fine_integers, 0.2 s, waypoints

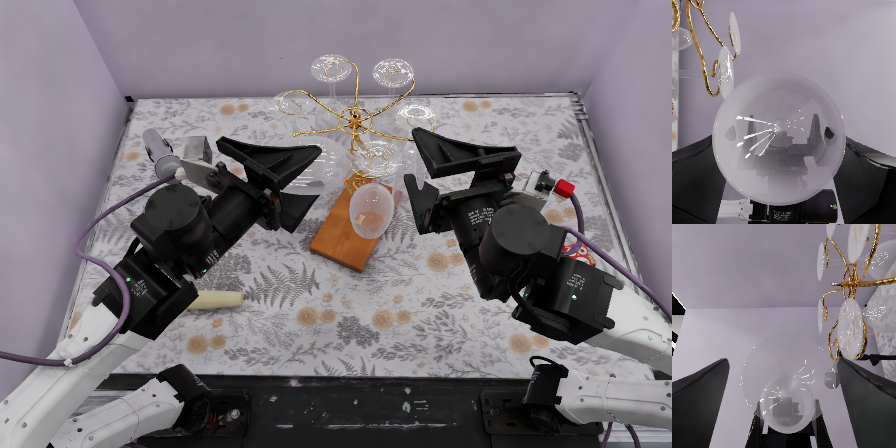R 237 -71 421, 98 22 1, 0 2 -100, 90. L 227 73 416, 79 -61 1, 0 1 100, 75. Camera -169 26 934, 52 2 -86, 0 -100 -3
23692,-7118,42059,-12913,10497,-10369,8955,22717,7271,41573,14415,7132,7128,7482

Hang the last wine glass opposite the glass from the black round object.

23691,-7117,42091,-12937,10479,-10410,8968,22733,7284,41569,14418,7134,7128,6123
